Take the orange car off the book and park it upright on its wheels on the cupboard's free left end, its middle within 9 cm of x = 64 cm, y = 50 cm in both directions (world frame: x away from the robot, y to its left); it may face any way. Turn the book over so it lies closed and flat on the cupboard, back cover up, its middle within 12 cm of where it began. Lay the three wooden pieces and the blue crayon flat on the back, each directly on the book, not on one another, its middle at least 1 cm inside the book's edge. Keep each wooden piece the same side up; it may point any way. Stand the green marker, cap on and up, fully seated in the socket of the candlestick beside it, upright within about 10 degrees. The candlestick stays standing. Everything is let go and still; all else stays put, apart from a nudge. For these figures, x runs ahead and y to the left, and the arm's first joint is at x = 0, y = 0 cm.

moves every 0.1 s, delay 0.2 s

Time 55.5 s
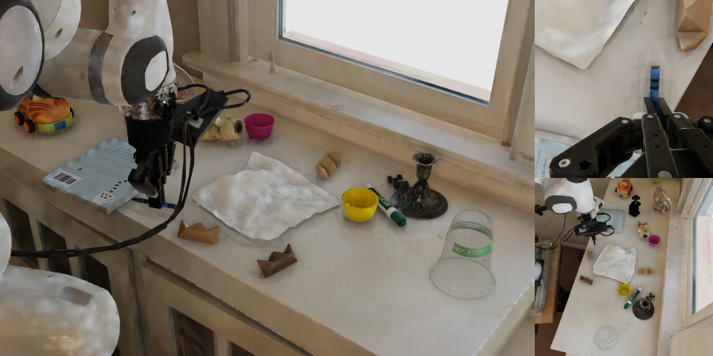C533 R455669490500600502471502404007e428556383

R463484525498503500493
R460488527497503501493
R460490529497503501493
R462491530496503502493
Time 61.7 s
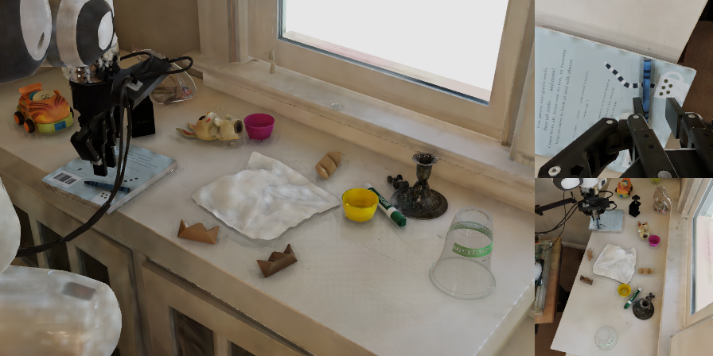C533 R433661505500600502469502405030e427555391

R535472475498499500513
R537477474498499500506
R539485471499498500505
R540493469
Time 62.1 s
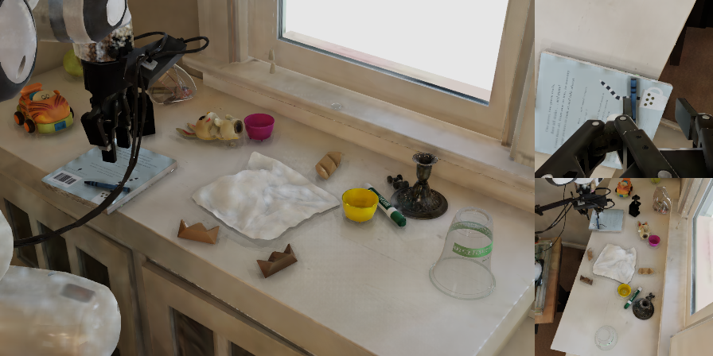C533 R441651499500600501469501405047e426556383

R541498467
R542501465498498498500
R542504465498498498500
R539506468498498498500
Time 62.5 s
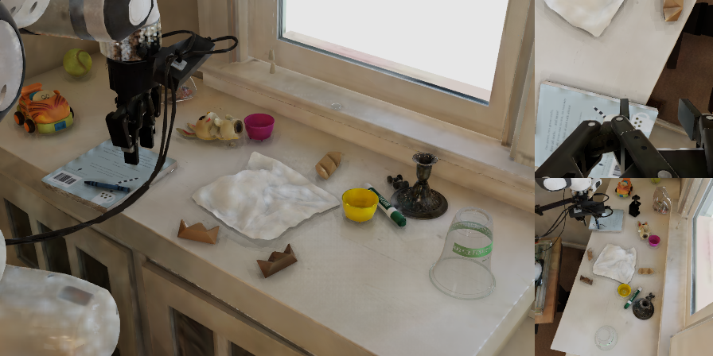C533 R452648491498600502469501405050e425557376

R531506474498498498500
R526506478498498497500
R523506482498498497500
R521506485499498497500
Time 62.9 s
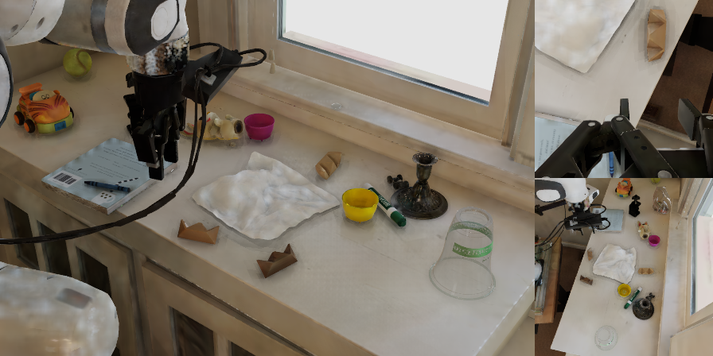C533 R461650483498600501469501405050e425557372

R520506487499498498500
R519505489
R517503492
R516503494500498497500
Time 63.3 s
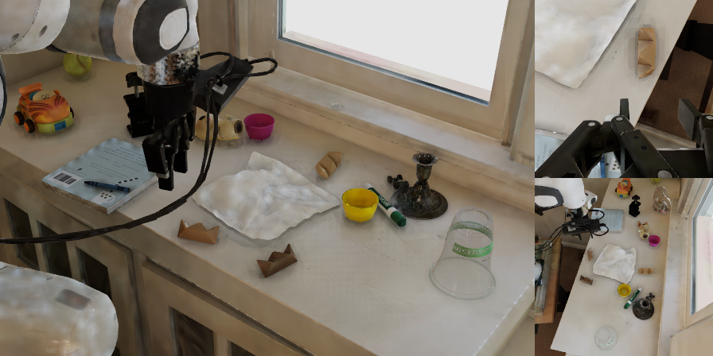C533 R465652479498600500470499405050e425558370

R516503494500498497500
R516503494500498497500
R517503494501499497500
R516502496501499497500
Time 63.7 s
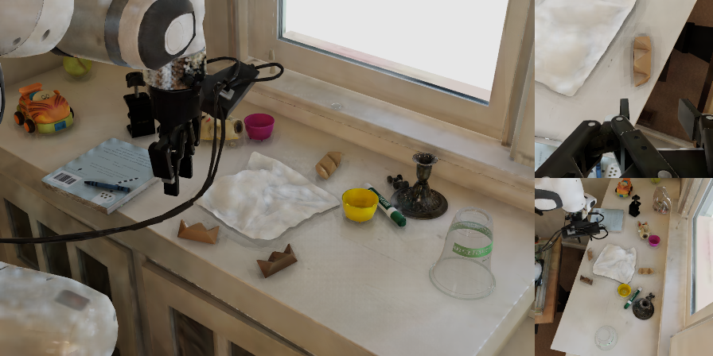C533 R467653477498600499470499405050e425558370

R513502497501499497500
R511501498500498497500
R510501499500498497500
R510500500500498497500
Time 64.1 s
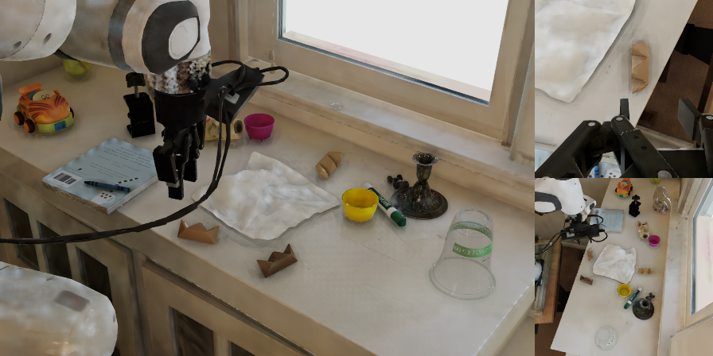C533 R469653476498600500470499405050e424558369

R510500500500498497500
R508500500
R505500500
R502500501
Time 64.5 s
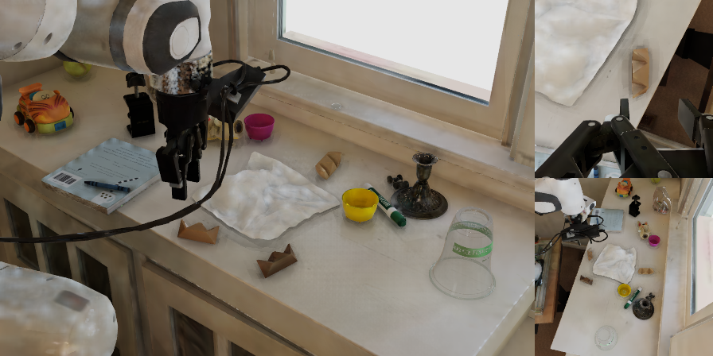C533 R470653476500600500471500404050e424558369

hold
R499501502
R498501501
hold
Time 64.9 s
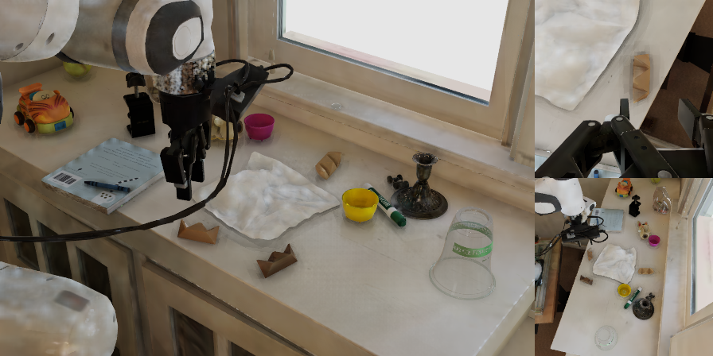C533 R472653475501600500472500404050e425558369

hold
hold
hold
hold
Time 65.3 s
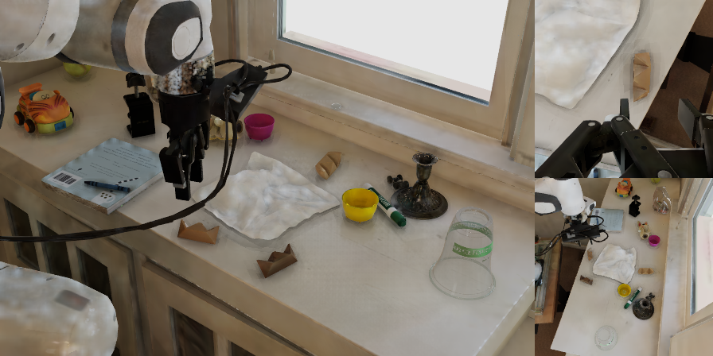C533 R471654476500600500472500404050e425558369

R501505501
R502511500
R503523500
R504533500
R504528500
R503528500
R503525500
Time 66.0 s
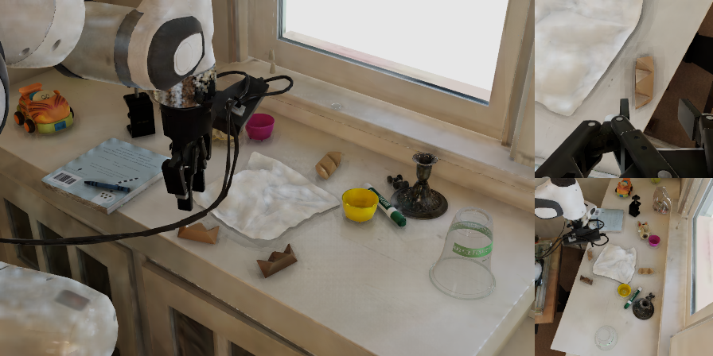C533 R472660476501600500472501404050e426558370

R503520500
R502518500
R502516500
R502515500
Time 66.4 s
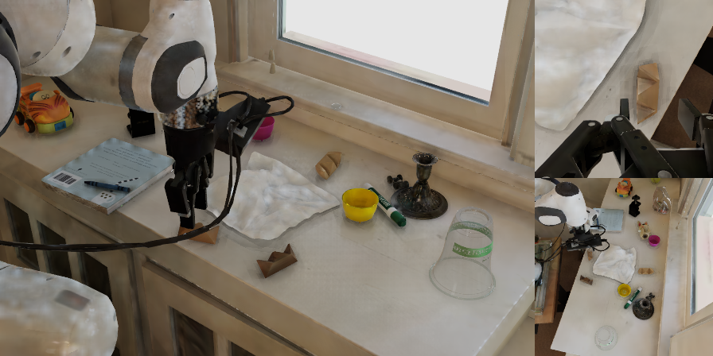C533 R472667476501600500471500404050e427557374

R502513500
R502510500
R502509500
R502509500
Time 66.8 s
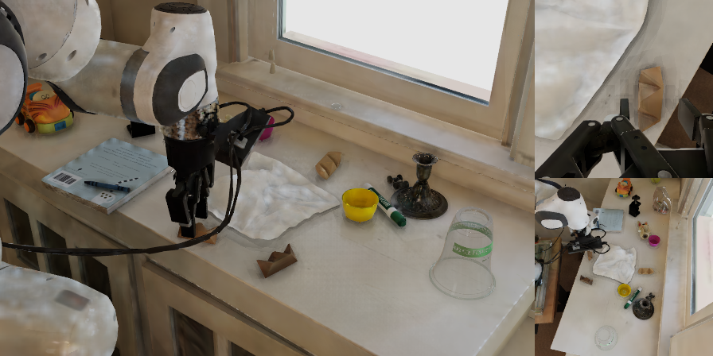C533 R472671476501600500471500404050e428557376

R502510500
R502510500
R502507499
R502504499
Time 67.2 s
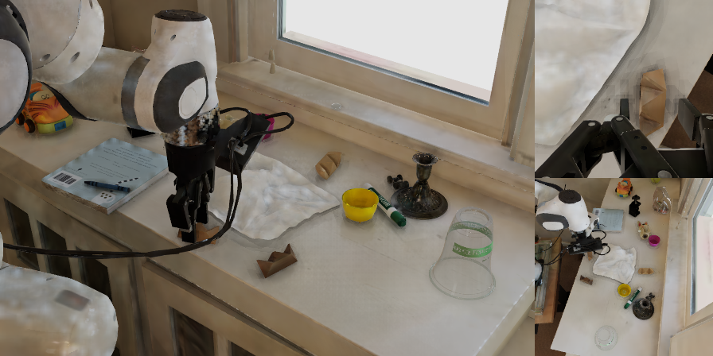C533 R472674476501600500471500404050e428556377

R502502500
hold
hold
hold
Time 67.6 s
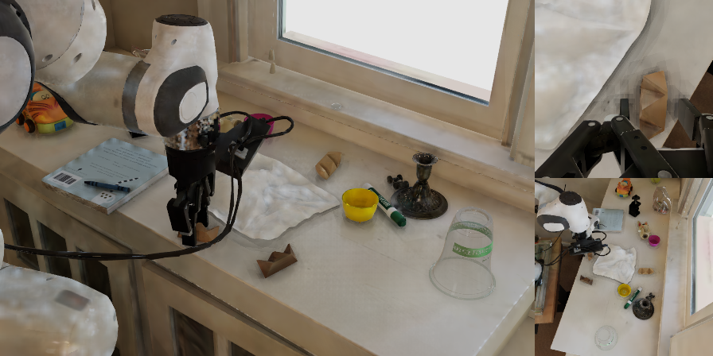C533 R472675476501600500471500404050e429556378

hold
hold
hold
hold
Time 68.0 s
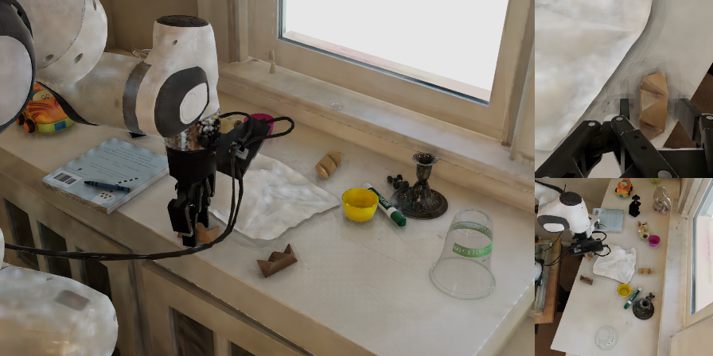C533 R473675475500600500472500404050e429556378

hold
R501499500500500500460
R501499500500500500460
R501499500500500500460
R501499500500500500463
R501499500500500500472
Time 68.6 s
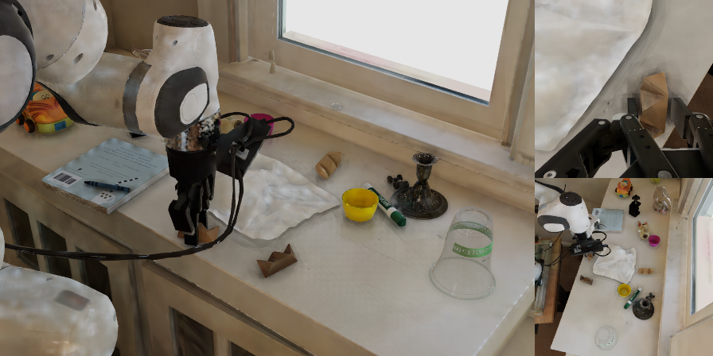C533 R473675475500600500472500404032e429556378

R501499500500500500479
R500499500500500500479
R500499500500500500479
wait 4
R499494499
R499487499
R498473500
R496460500500501501490
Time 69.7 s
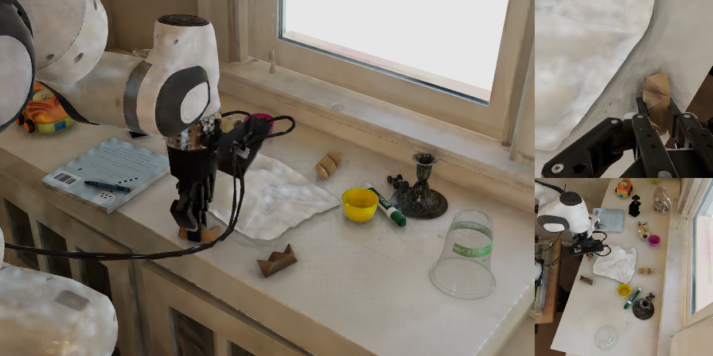C533 R473675476501600500472500404020e429556378

R490455506500503501490
R483454512500506501490
R474460519499509501490
R468466525499512502490
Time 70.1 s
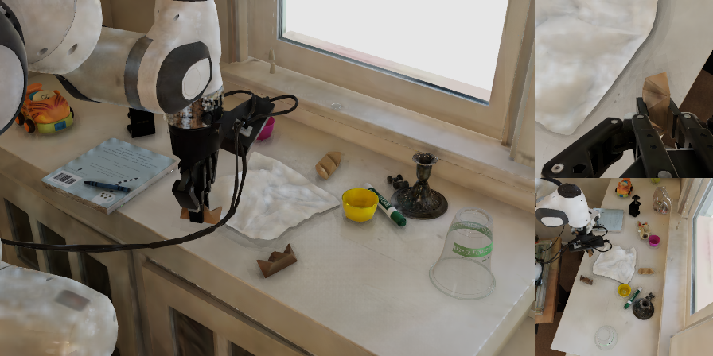C533 R474665478501600501472501404020e427557376

R465473530498513502490
R463478533498514502490
R463485536498515503490
R462490538497515503490
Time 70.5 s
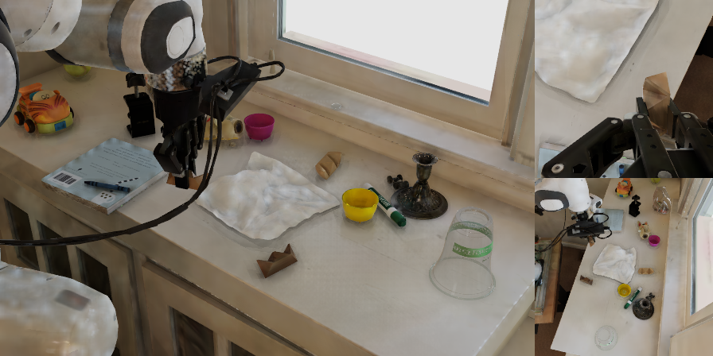C533 R468655485502600502464503407020e426557375

R463495540497516503490
R462499541497516503490
R462501541497516503490
R461502541497516503490
